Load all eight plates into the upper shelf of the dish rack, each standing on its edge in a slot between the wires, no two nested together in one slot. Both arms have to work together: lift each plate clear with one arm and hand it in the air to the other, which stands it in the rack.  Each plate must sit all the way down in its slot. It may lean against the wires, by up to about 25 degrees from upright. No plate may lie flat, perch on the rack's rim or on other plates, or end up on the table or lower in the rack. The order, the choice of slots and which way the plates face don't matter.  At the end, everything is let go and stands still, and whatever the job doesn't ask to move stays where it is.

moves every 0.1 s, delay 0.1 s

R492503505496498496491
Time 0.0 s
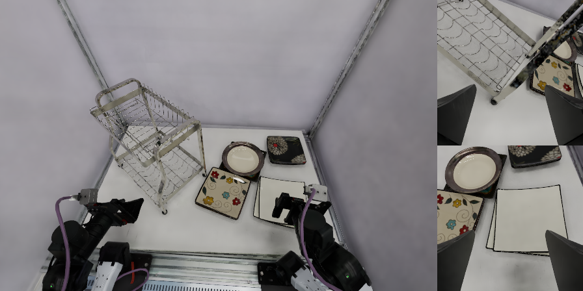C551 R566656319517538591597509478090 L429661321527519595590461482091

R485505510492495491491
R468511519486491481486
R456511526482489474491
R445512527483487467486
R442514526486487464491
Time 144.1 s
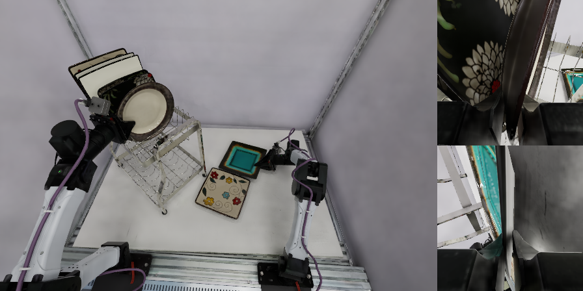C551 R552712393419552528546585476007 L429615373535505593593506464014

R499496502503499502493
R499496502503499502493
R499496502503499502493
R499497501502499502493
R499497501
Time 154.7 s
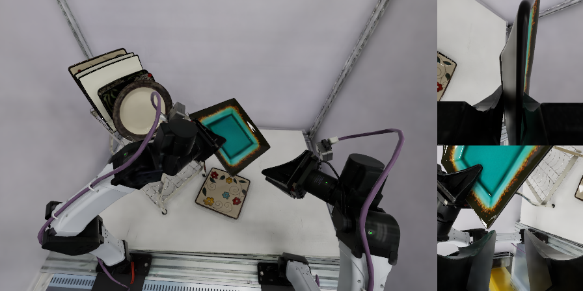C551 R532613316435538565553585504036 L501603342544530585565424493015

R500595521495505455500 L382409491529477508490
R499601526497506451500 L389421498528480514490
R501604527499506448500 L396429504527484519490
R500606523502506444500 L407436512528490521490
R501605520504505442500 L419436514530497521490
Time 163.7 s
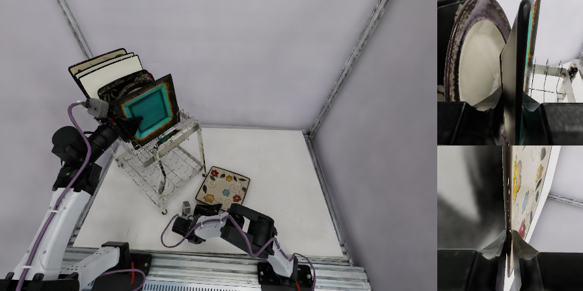C551 R504715337532538587513407536007 L439608371550487585586503449015

L500503501
L500503501
L500503501
L500503501
L500503501
L500503501
L500503501
L500503501
L500503501
L500503501
L500503501
L500503501
L500502501
R500496498502500500493 L500502501499500500514
R501493494503500500493 L500502501499500500513
R502485489506501499493 L500502501499500500512
R504479485508501498493 L496507504497498500500
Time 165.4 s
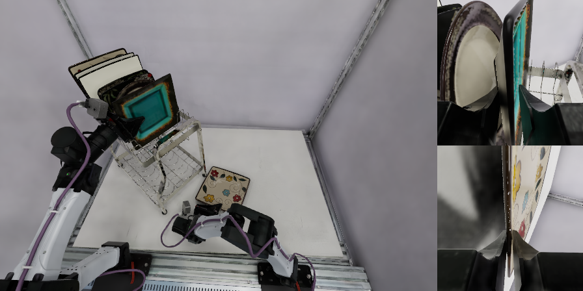C551 R505714337533538586514408535007 L440605370553483583585506448026

R506472481510500496493 L492513498495498500500
R508467481513500495493 L488513492494498500500
R513457483516499494493 L481515479495498500500
R517449485520499493493 L476519469494498500500
R518453491520495494493 L477525463492500499500
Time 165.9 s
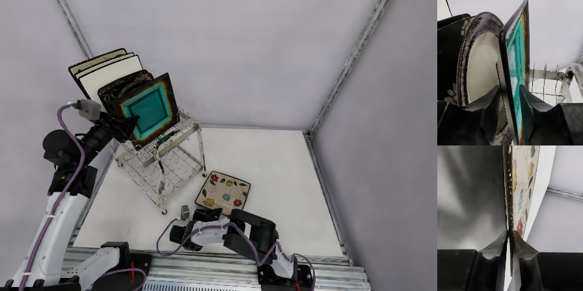C551 R505708328533536587515407533007 L433603365548480586588509453026

R518458498520492495493 L486528461491504498500
R516469504518489495493 L499529458487509496500
R514478507516488495493 L507530457484511493500
R508482508515488495493 L530523458479514487523
R505482509515489496493 L549521459473516482523
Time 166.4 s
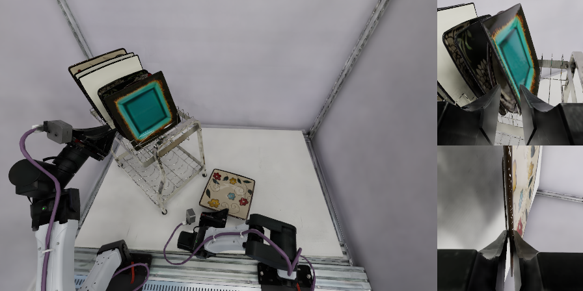C551 R512702327522531593511405529007 L428601346547477585588512455040

R505477509516490498493 L561517470465519474517
R508473509517491499493 L560509477462517470500
R515465510517492501493 L551513492456512468500
R519459510517493502493 L548520502451510469500
R524449511517492505493 L551523506449508473500
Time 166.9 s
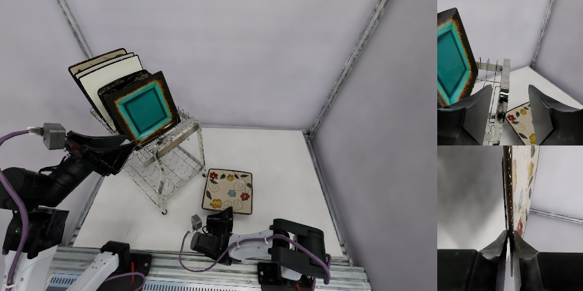C551 R517696328505523597504403523007 L454593331566483573568472432049

R528443512517491507493 L553522503451507476500
R530441511516489508493 L560524498454506480500
R526442509515485509493 L564527494457505483500
R517446506514481508493 L562530495463502487500
R510450503514477507493 L558533497469500491500
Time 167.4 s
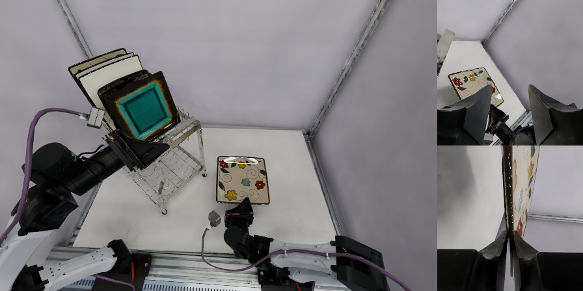C551 R534676330496507600509401507007 L480597327575499566548432445049

R500444500517473506493 L544530497476498494500
R492437497520470504493 L535525496481499496500
R479425495522469502493 L521516494487499496500
R469416494524468501493 L517513494490500497500
R458404495524470502493 L513513495492501499500
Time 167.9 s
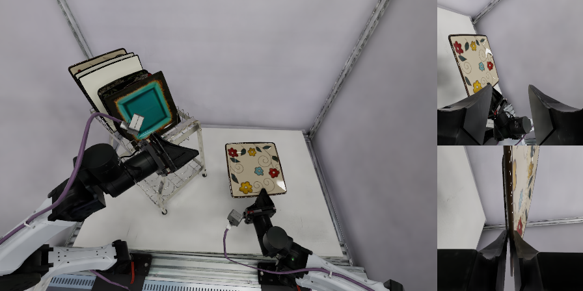C551 R541658330480491598510401493007 L490602326573505568545422457049

R450391495524469505493 L512515496493502501500
R451386494525471510493 L510516496493502502500
R456386492525474513493 L510516495493503503500
R463399490524476514493 L510516495494503503500
R470411489523480514493 L510516494494503503500
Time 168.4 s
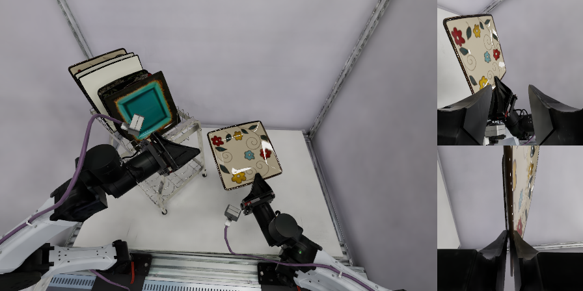C551 R531638333463485592507401487007 L491602327573505569545421459049

R477421488521483514493 L508515494495503503500
R480429488520485514493 L504513495496502503500
R483436488519486515493 L501511498497501503500
R486440487518486515493 L501509499498501503500
R488442487518487516493 L501507499
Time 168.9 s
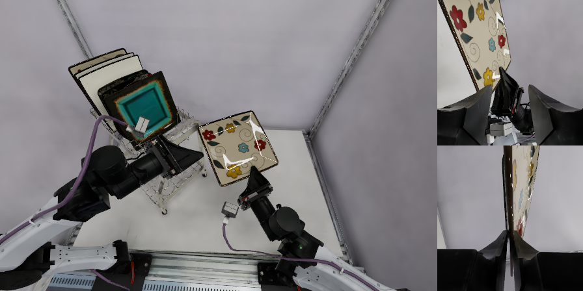C551 R528632333458483589506401484007 L492604325574509567545420461049

R488441487518487516493 L501505499
R488440486518488517493 L501503500
R489440486518488517493
R490441486518488517493
R494444487517490517493
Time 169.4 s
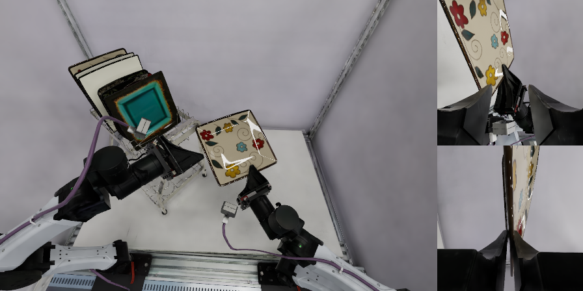C551 R525630333454482587506402483007 L492606325574511567546420462049

R496449487516491517493
R499454488514493517493
R502460490513495516493
R505465492511497515493
R507469494509499513493
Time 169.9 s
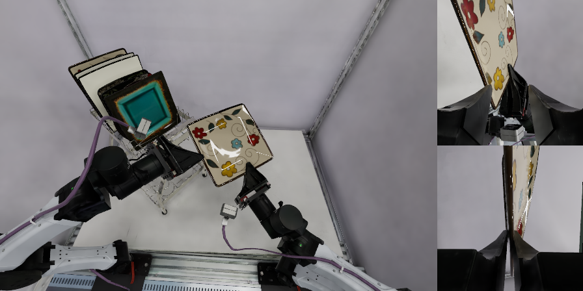C551 R523623331449473582514404477007 L492606325574511567546420462049

R508474495507500511493
R508479496506501510493
R507483497505501508493
R506487498504501507493
R505491499502501505493
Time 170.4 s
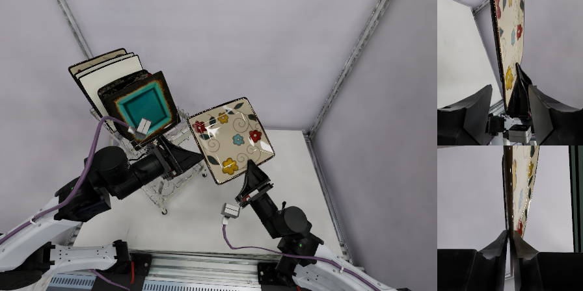C551 R523618331451466580520406472007 L493606325574511567546420462049

R503495500501501503493
R502498500
R502498500
R502498500
R501498500
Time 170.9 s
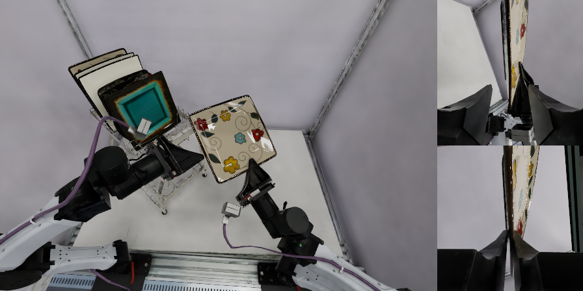C551 R524618331452465580521406471007 L493606325574511566546420462049

R501498499
R500498499
R500498499
R501498500
R501498500
R500498499 L502502508499501499500
R500498499 L505506516499502498500
R500498499 L517507527
R501498499 L528507534
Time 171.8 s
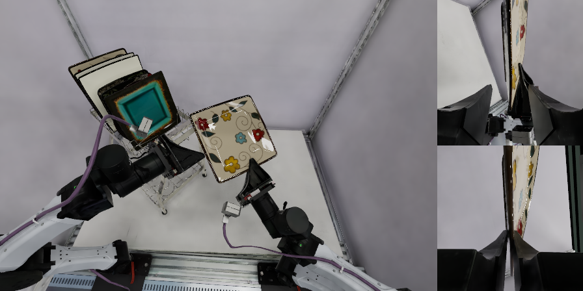C551 R524618331453465581521406472007 L494607329574511566546420462049

R500498499 L538503535
R500498499 L539497536
R501498499 L529484529502501495500
R500497499 L519476524503500494500
R500497499 L508477515503499494500
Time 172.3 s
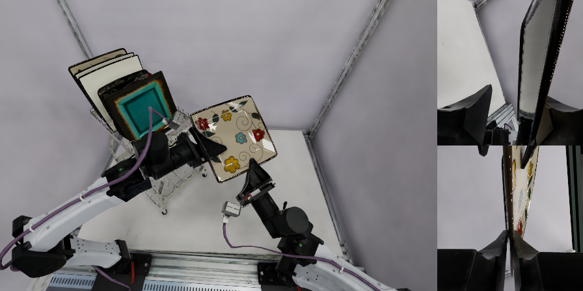C551 R524618331453465581521406472007 L510615341575516564548420463049

R500497499 L502478509503499495500
R499497498 L497480505503498495460
R499497498 L496481504502498495460
R499497498 L496483504502498496461
R501495498 L493492507501496499486
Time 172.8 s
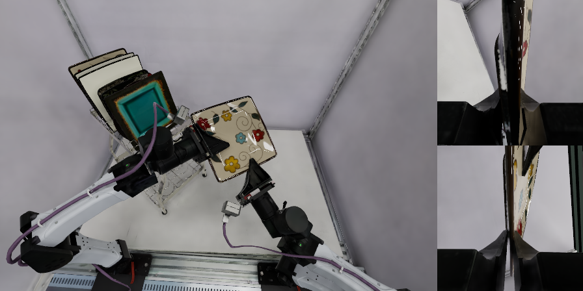C551 R524618331453465581522406473007 L512610341578511561542419460013

R501496498 L492495508500495500488
R501497498 L492495508500495500488
R501497499 L493496508500495500488
R500497499 L492496507501495500490
R500498499 L492497506501495500490
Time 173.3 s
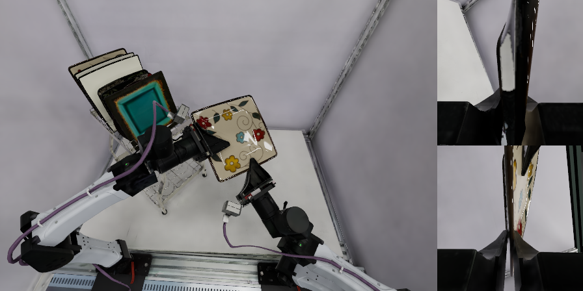C551 R525618331453464581523407472007 L512610341579511561542419460013

R505500491502500499529 L491483505503495498490
R509503484502500499529 L489468505505495496490
R521512475501501499526 L481462510508494497490
R529530475497503498500 L474454517513493498490
R531548487493504495500 L456450526520491502490
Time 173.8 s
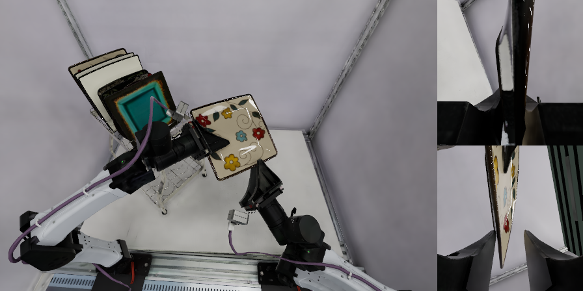C551 R530609320453451573532413462036 L510606341578512561544419461013

R525566503489506490500 L445441530525490504490
R500584520483506481500 L441418517532494502490
R480595530479504476500 L441395503538499499490
R467590528477499476500 L441384490543502499490
R464584526477497477500 L441386482544504502490
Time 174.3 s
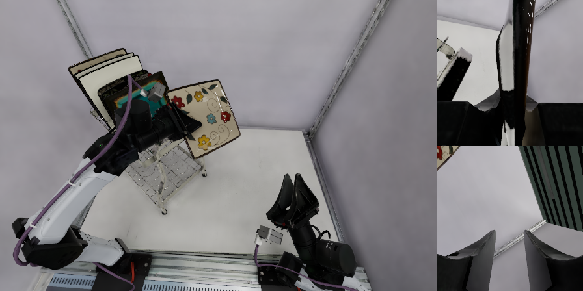C551 R547610313464438570538422451036 L485602361560518578569439461013

R465577526477497479500 L439396473545503507490
R466573527477498479500 L437404465545502512490
R466571528477498479500 L436415454548501517490
R466571529477499480500 L435422445550500521490
R467570529477499480500 L443433446549501520490
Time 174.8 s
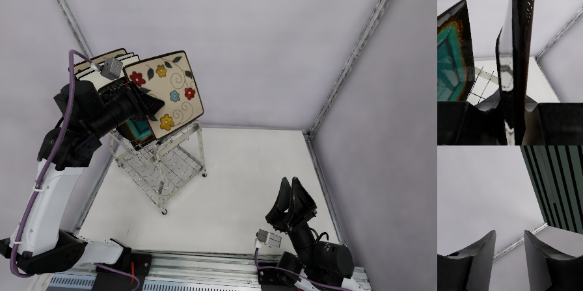C551 R546612313462439570537421452036 L452589364547507588586473457013

R468570529477499480500 L453446454546503519490
R471566527478500481500 L474454471540507512490
R476556522481500483500 L491459486534511508490
R482544516485501485500 L506459491529514505490
R489533511488501488500 L512456488527514503490
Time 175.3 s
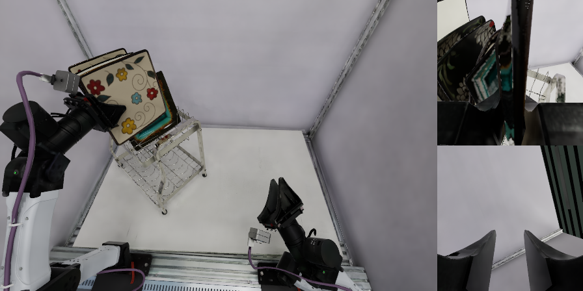C551 R540624318456453576530412463036 L434591362542500591590490458013

R494524508491502490500 L516449482527513502490
R495519505494501492500 L517447480527512502490
R496514503496500493500 L517448480525511502490
R497509502497500495500 L516450480524509501490
R498505501498500497500 L515453481523508501490
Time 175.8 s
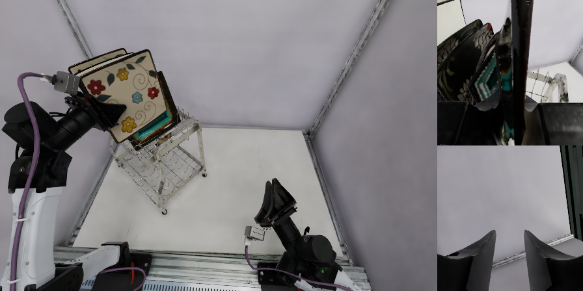C551 R539630320454462580524408470036 L435589362546496589588493454013

L514453481522508501490
R500497499 L513454482522507501490
R501495498 L510457483520506500490
R501495498 L507460485519503500490
R502495499 L504466489516502500490
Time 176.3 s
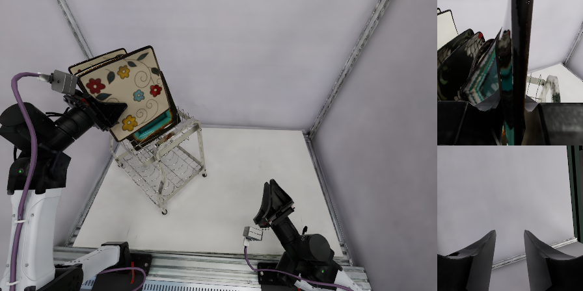C551 R539631320453463580523407471036 L438584359552489585585497448013

R502495499 L501473495513500500490
R502495499 L499483502509499500490
R502495499 L497490506505498500490
R502495499 L497495507503498500490
R502495499 L497499507
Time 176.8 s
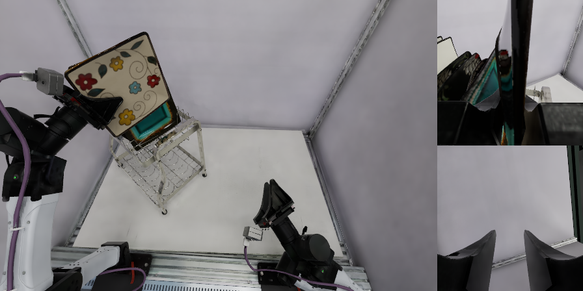C551 R539631320453463580522407471036 L439576356553479582584503446013

R501495499 L497502508
R501495499 L497504507
R501496499 L497504505
L497503503
L498502501
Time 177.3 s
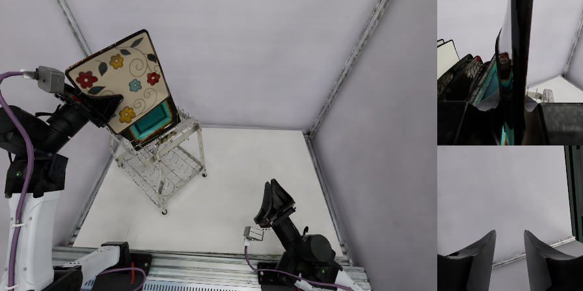C551 R539630319454462580524408469036 L438577358552479583585503447013

L499502500
L499502500
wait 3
L506506504498501502490
L512511510496501503490
L517516515494502505490
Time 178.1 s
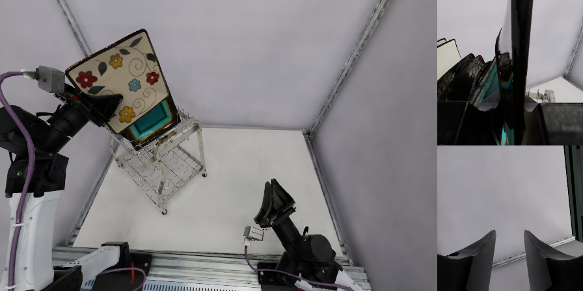C551 R539630319454462580523408470036 L439577358552479583585503447013

L518519520492502506490
L515519522492500507490
L514514519494499507490
L508507508499499506490
L503501498503500504490
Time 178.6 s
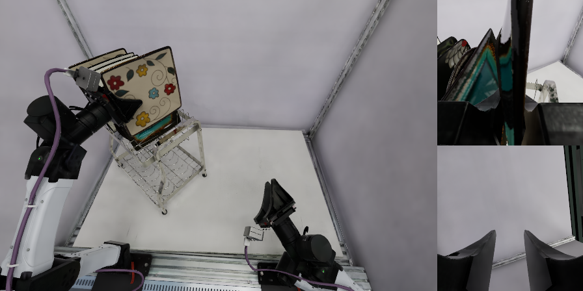C551 R539630319454462580523408470036 L448590368556496583583501444013

L499500492506500502490
L499505491507501501490
L500509490507502501490
L500504489509502500490
L501498488511502500490
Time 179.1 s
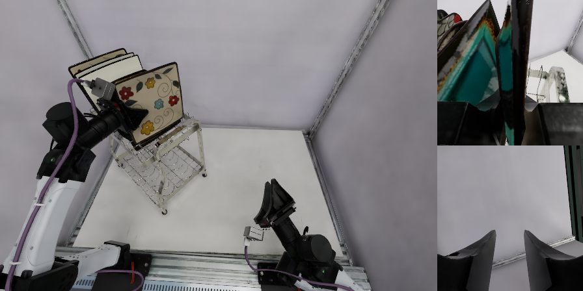C551 R539630319454462580523408470036 L447602368555502584584499445013

L501493487513502500490
L501491487513503500490
L501490488514503500490
L501491489513503500490
L501496491510503500490
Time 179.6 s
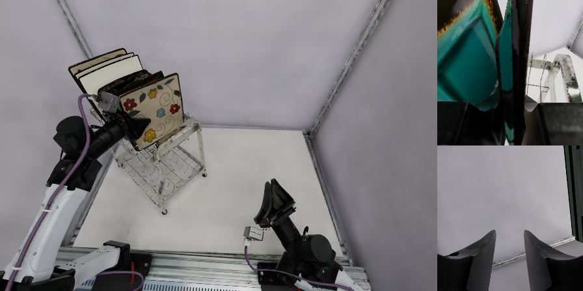C551 R539630319454462580523408470036 L447608367554498584584501446013

L501498492508503500490
L501500494506503501490
L501501494505503501490
L501502495503503501490
L501501495503503501490
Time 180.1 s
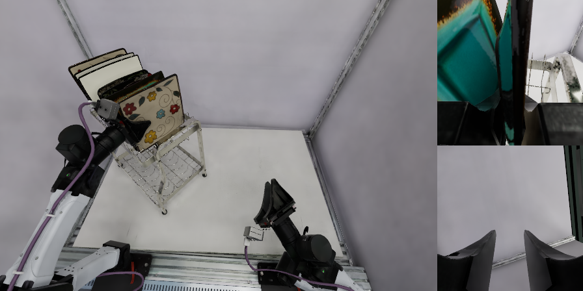C551 R539630319454462580523408470036 L447609367554493584584503446013

L501501495502503501490
L501501495501503501490
L501500495501503501490
L501500495500503502490
L501500495501503502490
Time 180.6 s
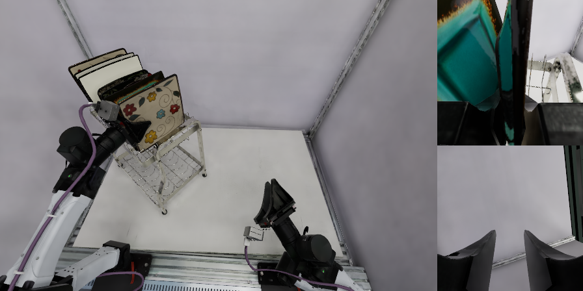C551 R539630319454462580523408470036 L447609367554492584584504446013

L501500495500503501490
L501500495
L501500496
L502500497
L502500498
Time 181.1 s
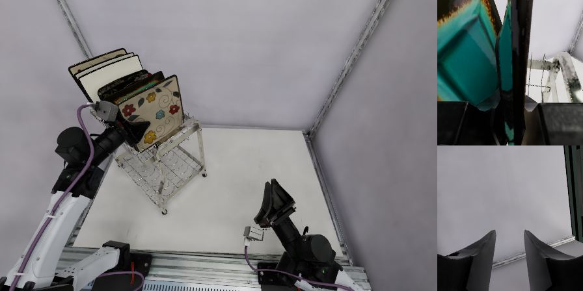C551 R539630319454462580523408470036 L446609366556492583583505445013

hold
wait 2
L500500500500500500514
L500500500500500500513
L500500500500500500512
L501510503496500501500
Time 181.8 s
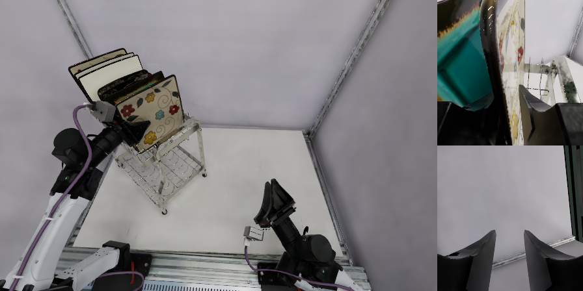C551 R539630319454462580523408470036 L446604364556485582583508445025

L502519508492500501500
L502520509491500501500
L501520509492500501500
L501519507492500501500
L501515504494500501500
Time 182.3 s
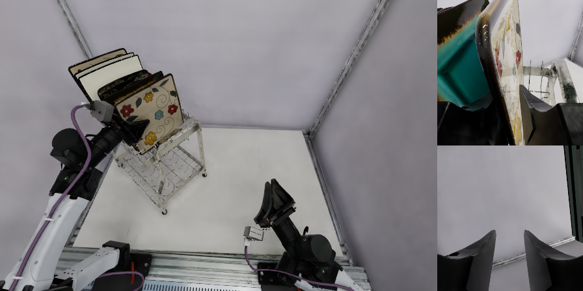C551 R539630319454462580523408470036 L446606366555488583584507445025

L497511494495501501500
L491508487497501500500
L483507474
L476505462
L474505454
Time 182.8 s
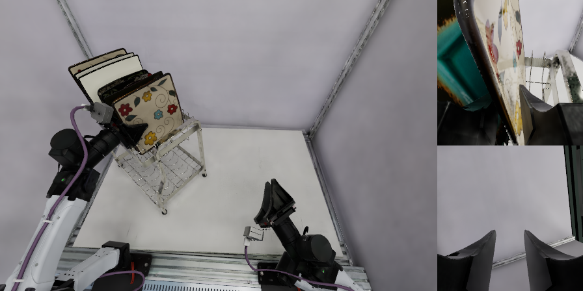C551 R539630319454462580523408470036 L439609360553492585585506448025

L478505451500503499500
L486506451500506498500
L489511455498506498500
L495515461496506497500
L499514465495506497500
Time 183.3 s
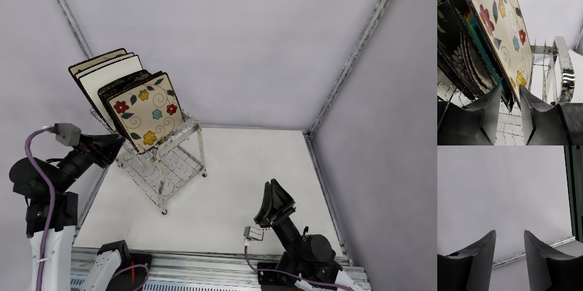C551 R539630319454462580523408470036 L430607342552488585585510449025

L504512471496506498500
L504513479495505498500
L505511486496505497500
L504508490498504497500
L502506495499502497500
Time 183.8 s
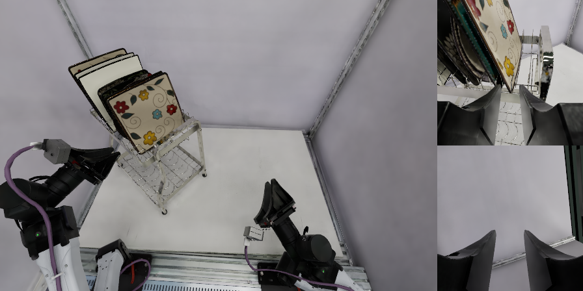C551 R539630319454462580523408470036 L431610335556491583583508445025

L501504498
L500503500
L499503501
L498503501
L498503501
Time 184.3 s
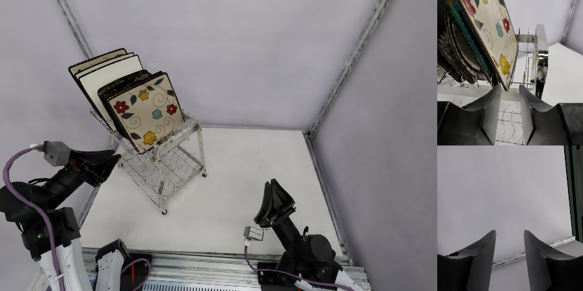C551 R539630319454462580523408470036 L431610334557491582582508444025

L498503501
L498501501
hold
hold
hold
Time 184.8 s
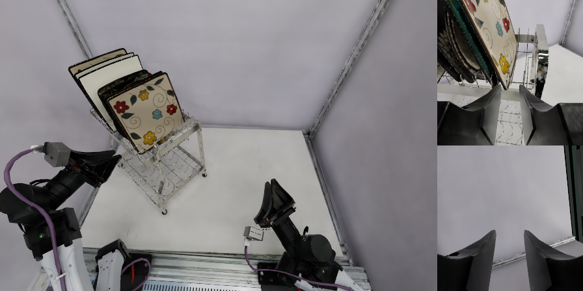C551 R539630319454462580523408470036 L431611334556490582583506444025

hold
hold
hold
hold
hold
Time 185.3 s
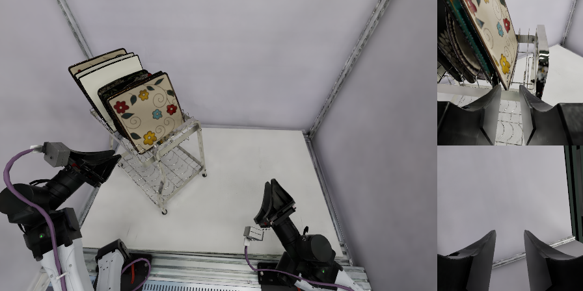C551 R539630319454462580523408470036 L431611334556490582583507444025

hold
hold
hold
hold
hold
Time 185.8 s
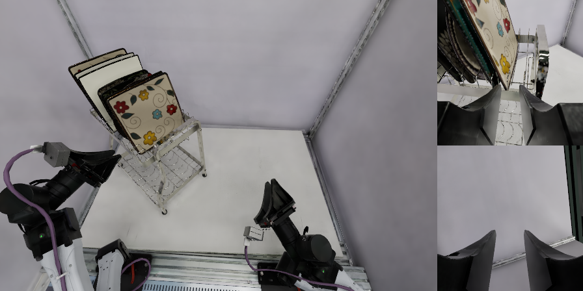C551 R539630319454462580523408470036 L431611334556490582583507444025

hold
hold
hold
hold
hold
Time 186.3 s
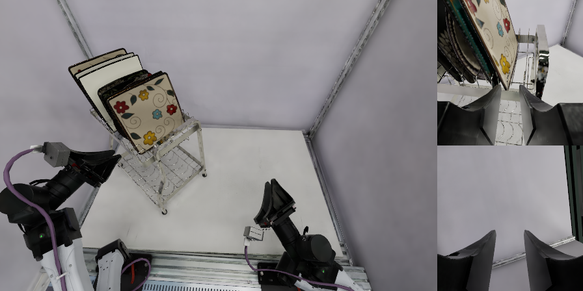C551 R539630319454462580523408470036 L431611334556490582583507444025

done
